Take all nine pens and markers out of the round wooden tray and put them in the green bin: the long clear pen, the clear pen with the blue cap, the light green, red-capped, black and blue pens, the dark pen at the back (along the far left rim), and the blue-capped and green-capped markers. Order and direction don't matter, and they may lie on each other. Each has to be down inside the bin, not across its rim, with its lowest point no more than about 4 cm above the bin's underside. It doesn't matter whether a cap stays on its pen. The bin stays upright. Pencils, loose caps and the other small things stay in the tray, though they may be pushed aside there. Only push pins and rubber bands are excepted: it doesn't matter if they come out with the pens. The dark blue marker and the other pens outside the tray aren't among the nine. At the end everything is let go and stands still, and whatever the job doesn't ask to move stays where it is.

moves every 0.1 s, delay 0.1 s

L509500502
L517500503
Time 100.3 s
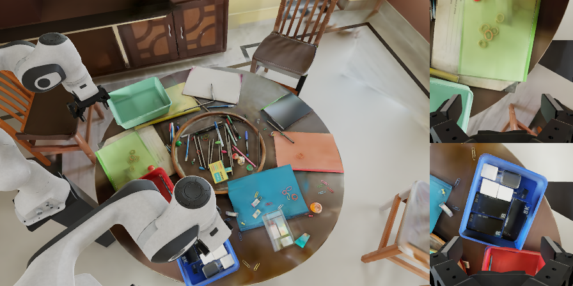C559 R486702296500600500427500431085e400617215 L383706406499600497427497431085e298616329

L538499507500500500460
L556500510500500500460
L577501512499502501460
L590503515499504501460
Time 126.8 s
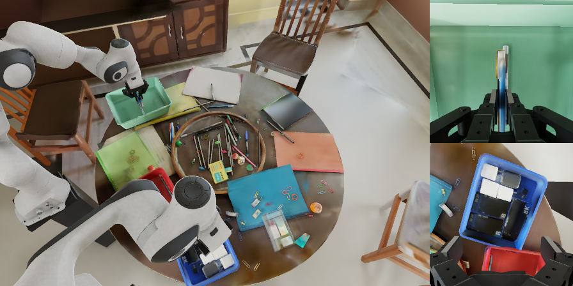C559 R486702296500600500427500431085e400617215 L402759470498600502412499452009e350625392

L508537501
L509519502
L509506503
L508500503
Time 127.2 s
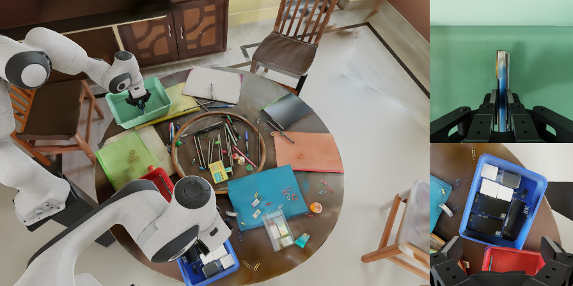C559 R486702296500600500427500431085e400617215 L402772469498600501412499453009e354631398

L508498503
L507498502
L507499501
L506500500
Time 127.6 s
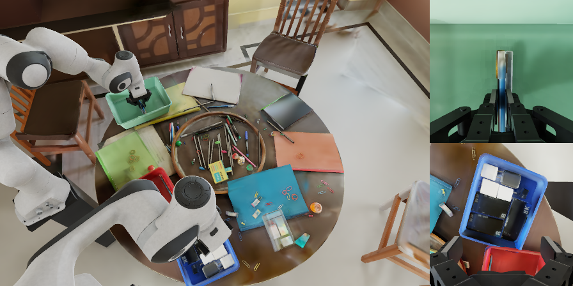C559 R486702296500600500427500431085e400617215 L403771470499600501412499453009e354631398

L504500499
L503501499
hold
hold
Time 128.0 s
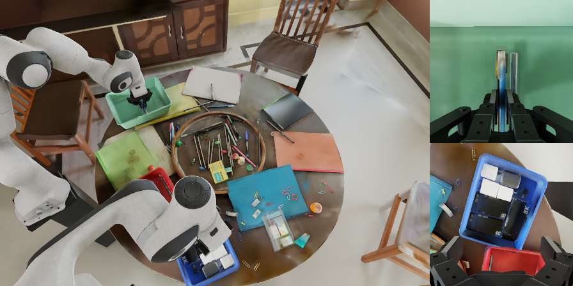C559 R486702296500600500427500431085e400617215 L404771470500600501412500453009e354631398

hold
hold
hold
hold
L499499499499500500514
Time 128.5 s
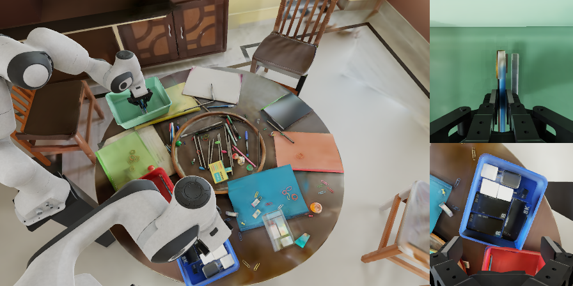C559 R486702296500600500427500431085e400617215 L405772470500600501412500453009e354632398

L499498499499500500506
L499488499499500500506
L499479499
L502457498
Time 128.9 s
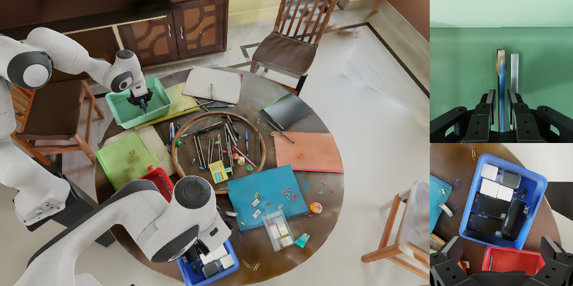C559 R486702296500600500427500431085e400617215 L405771470500600500412500453015e354631398

L504438495
L523429483
L540428472
L560447459502501499500
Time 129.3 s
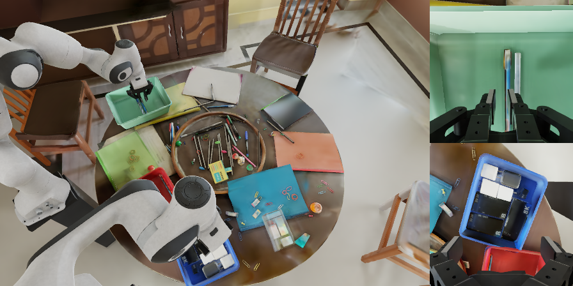C559 R486702296500600500427500431085e400617215 L409757469500600499411500454015e352626393

L572466452502501499500
L576487449503503498525
L576500452503505497525
L575507457504507496522
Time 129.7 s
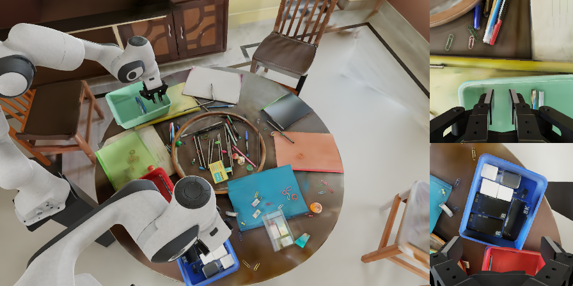C559 R486702296500600500427500431085e400617215 L432745454503600500409503458022e354623385

L576510463506509494513
L579511466507510492500
L582511467508511491500
L584511466508512490500
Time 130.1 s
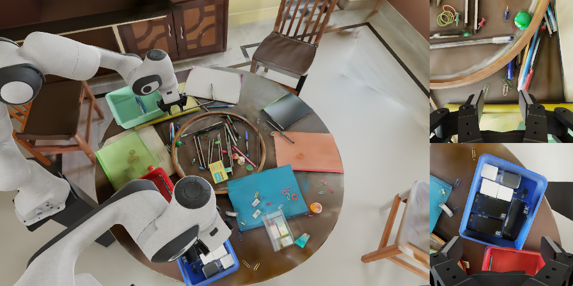C559 R486702296500600500427500431085e400617215 L455746439509600502405509469040e362626383

L585510466508512490500
L586510465508512490500
L587510465507512490500
L589510465507511490500
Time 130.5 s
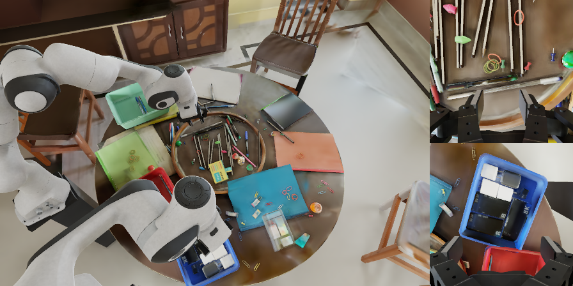C559 R486702296500600500427500431085e400617215 L480747425518598505403519484040e372633382

L590510465506510490500
L592512466506508491500
L593513466505506492500
L591520470504503494500
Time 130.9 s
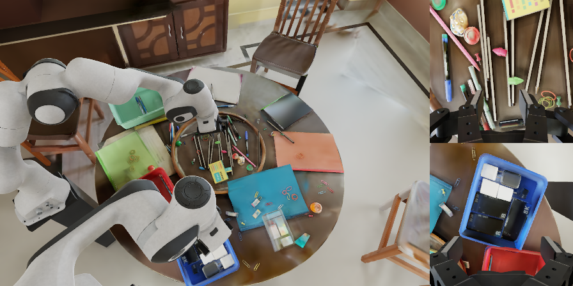C559 R486702296500600500427500431085e400617215 L504749411527596506404527497040e383644379

L588526473504501497500
L576534484504499498500
L566539493504498498500
L551535503504497497500
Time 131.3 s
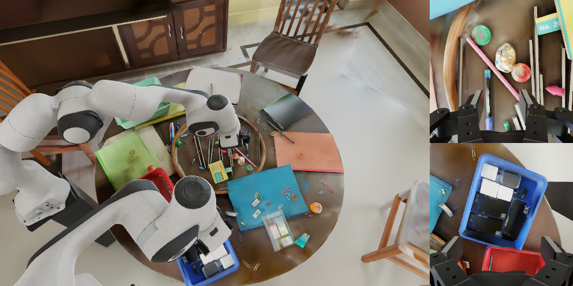C559 R486702296500600500427500431085e400617215 L525756399528596505404528501040e395663375

L540528511504497496500
L529512514504497496500
L518504513504498497500
L512499510504498498500
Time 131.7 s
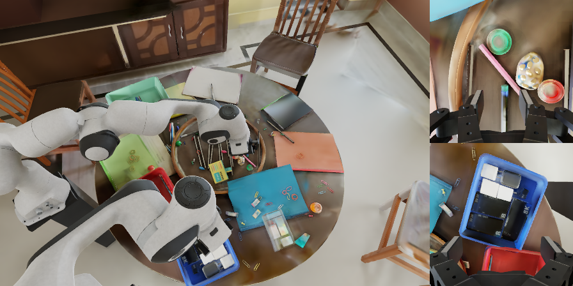C559 R486702296500600500427500431085e400617215 L535766399529595505404529500040e401683373

L508497506504499499500
L506497505504500499500
L505498504504500499500
L503500503504500499500
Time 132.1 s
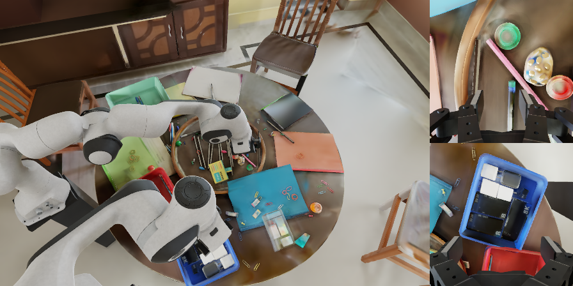C559 R486702296500600500427500431085e400617215 L537765400531595506405531500040e402688372

L501501503
L500501502
hold
hold
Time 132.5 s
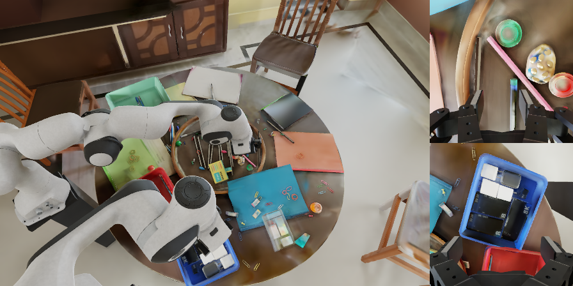C559 R486702296500600500427500431085e400617215 L537765401531595509405531501040e402689372

hold
hold
hold
L498503501499500501475
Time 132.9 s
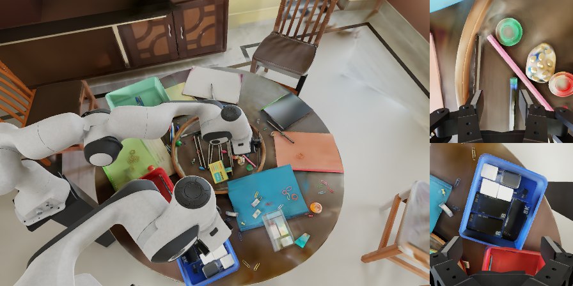C559 R486702296500600500427500431085e400617215 L537765401531595509405531500040e402689372

L496508502499500502475
L495510502499500502479
L494512502499500502488
L495511501
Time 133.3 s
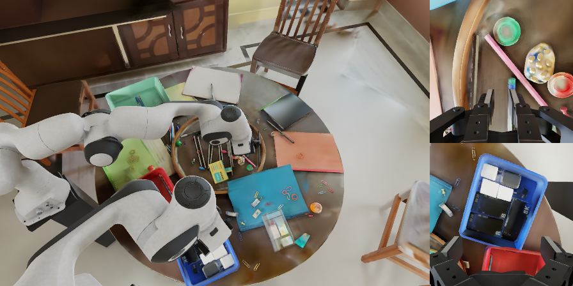C559 R486702296500600500427500431085e400617215 L536767401530595509405530500017e402690372

L496509501
L497508500
L498507501
L499507501e500512500
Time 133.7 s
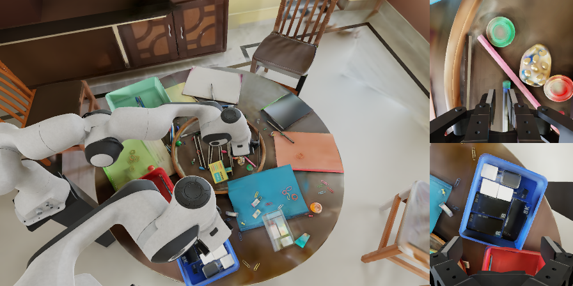C559 R486702296500600500427500431085e400617215 L536769401529595509404529500015e402691372

L499506501e500515499
L500505501e500515499
L501503500e500516499
L502502500e500515499
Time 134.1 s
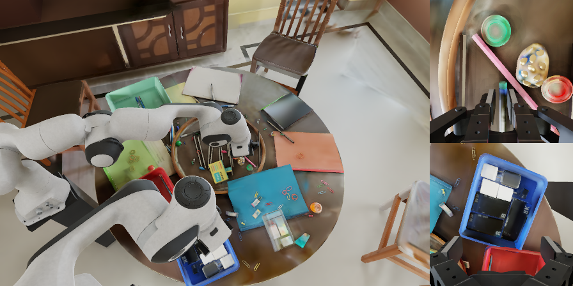C559 R486702296500600500427500431085e400617215 L535771401528595510404528501015e402691372

L502501500e500515499
Le500514499
Le500513499
Le500511498
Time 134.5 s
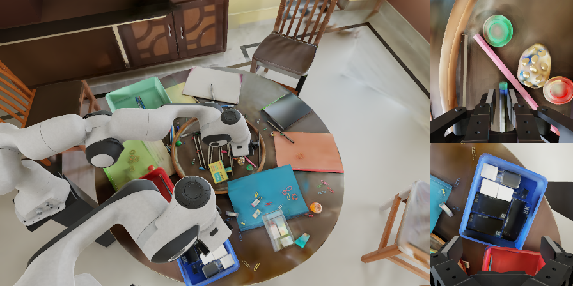C559 R486702296500600500427500431085e400617215 L535771401529595509404529500015e402692372

Le500510498
Le500509497
L499500498e500508497
L499501499e500512497
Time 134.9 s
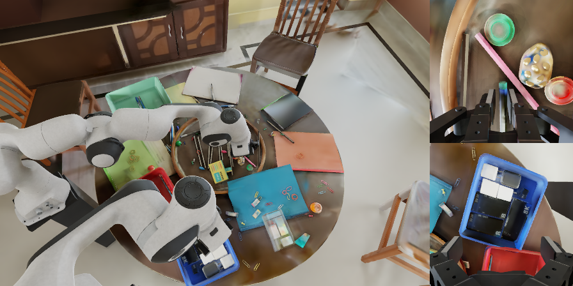C559 R486702296500600500427500431085e400617215 L536771402530595508405530499015e402693372

L499503499e500516496
L499504500e500518496
L499505501e500519495
L499505501e500519494
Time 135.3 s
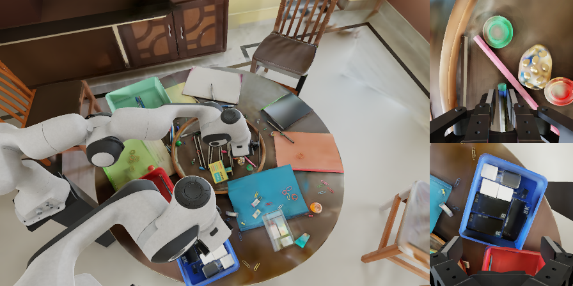C559 R486702296500600500427500431085e400617215 L536771401529595508404529501015e402694373

L499506501e500519492
L499506501e501518491
L499507500e501518490
L499507500499498501485e502516488
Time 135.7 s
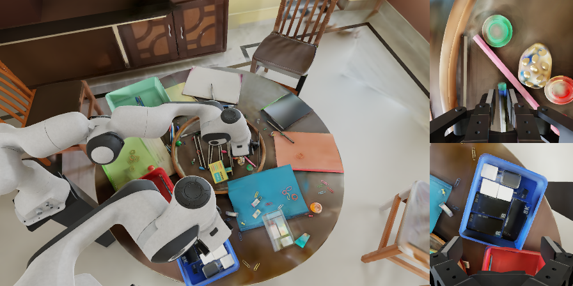C559 R486702296500600500427500431085e400617215 L536771402529595508404529502015e401697374

L499507499499498501485e502513487
L500507497500498501488e503510486
L500507493500500501491e503506487
L500506491501500501491
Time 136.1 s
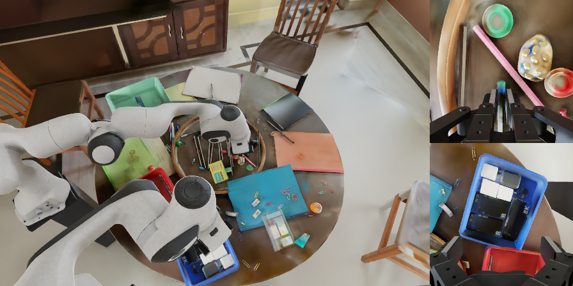C559 R486702296500600500427500431085e400617215 L535772404529595507404529499009e401700373

L500506491501501501491
L500506491
L499506492
L499506492
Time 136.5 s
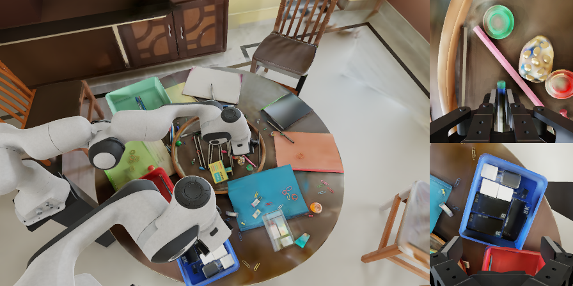C559 R486702296500600500427500431085e400617215 L536772403529595509404529500009e401701372

L499506492e501498496
L499506492e501498496
L499506492e501498496
L498506494e501498496
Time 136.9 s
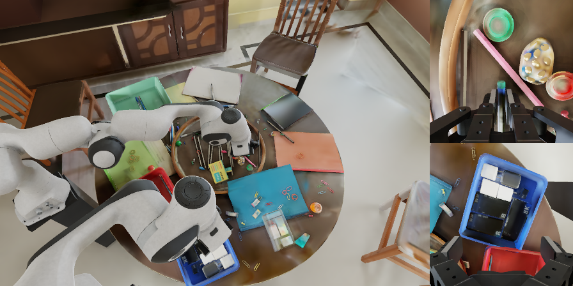C559 R486702296500600500427500431085e400617215 L536771402529595509404529502009e401701372

L497506497e501498496
L497506498e501498496
L497506498e501498496
L497506498e501498496
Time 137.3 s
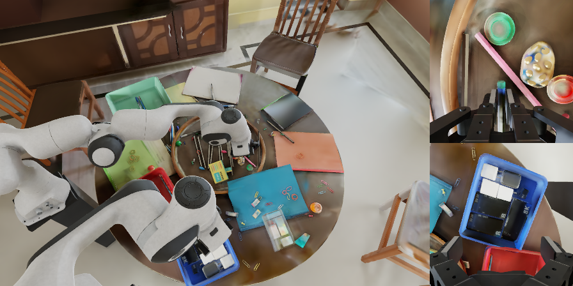C559 R486702296500600500427500431085e400617215 L536772402529595508404529501009e401701372

L495499497
L493492497
L488477496
L483462497
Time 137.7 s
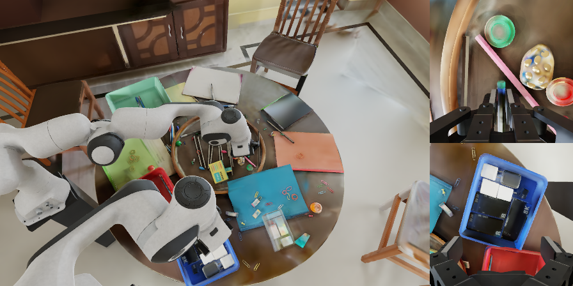C559 R486702296500600500427500431085e400617215 L536772401529595507404529500009e401697374

L468445505
L454431513
L430434524502498502491
L403453523501499507491
